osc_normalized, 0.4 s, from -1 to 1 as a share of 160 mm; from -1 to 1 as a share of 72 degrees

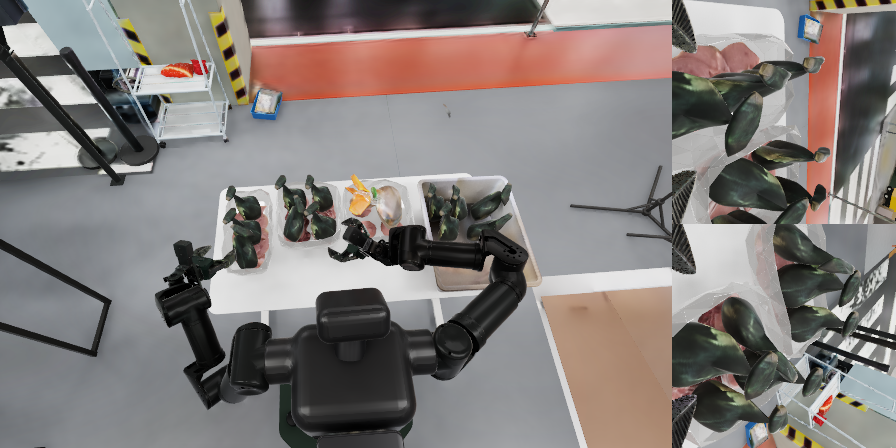R 459 23 242, 58 63 -51, 81 -52 28, 95. L 446 411 222, 80 -34 -49, -28 -94 20, 95. Camera -132 31 1374, 49 -2 -87, -5 -100 -1

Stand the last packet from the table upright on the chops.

done
